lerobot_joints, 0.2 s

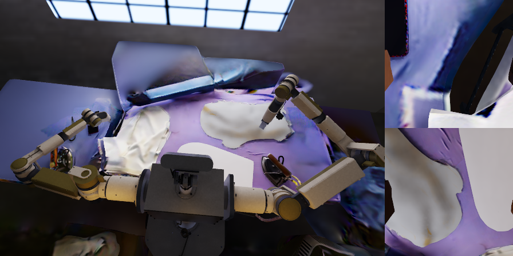R joints 28 39 -101 -67 -108 -4, 426 -381 406, -2 1 -100, -84 54 2, 84. L joints 18 11 -105 -63 61 -56, 505 623 106, 35 15 -93, 37 -93 -1, 84. Camera -168 -22 1323, 49 2 -87, 8 -100 2
{"right_j1.pos": 27.8, "right_j2.pos": 38.6, "right_j3.pos": -101.1, "right_j4.pos": -66.6, "right_j5.pos": -107.8, "right_j6.pos": -4.4, "right_grip.pos": 100, "left_j1.pos": 17.8, "left_j2.pos": 11.3, "left_j3.pos": -104.6, "left_j4.pos": -62.9, "left_j5.pos": 60.9, "left_j6.pos": -55.7, "left_grip.pos": 100}

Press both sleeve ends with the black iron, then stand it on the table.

{"right_j1.pos": 27.8, "right_j2.pos": 38.6, "right_j3.pos": -101.1, "right_j4.pos": -66.6, "right_j5.pos": -107.8, "right_j6.pos": -4.4, "right_grip.pos": 100, "left_j1.pos": 12.7, "left_j2.pos": 14.2, "left_j3.pos": -108.3, "left_j4.pos": -65.2, "left_j5.pos": 68.4, "left_j6.pos": -58.4, "left_grip.pos": 100}
